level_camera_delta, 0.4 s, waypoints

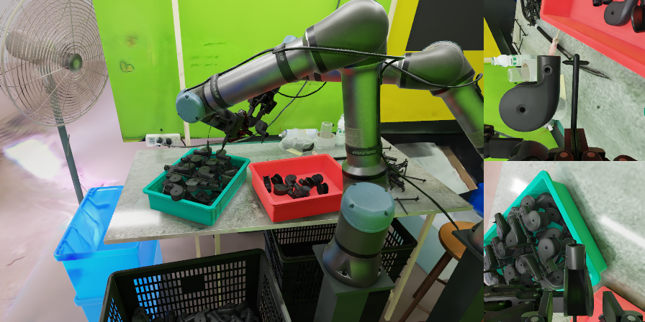R 50 403 1057, -47 82 -32, 65 57 51, 48. L 28 448 1004, 64 57 51, -45 82 -36, 5. Camera 644, 0 50 87, 100 -1 0

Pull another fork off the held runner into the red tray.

R494514496500500500499 L500500500500500500495
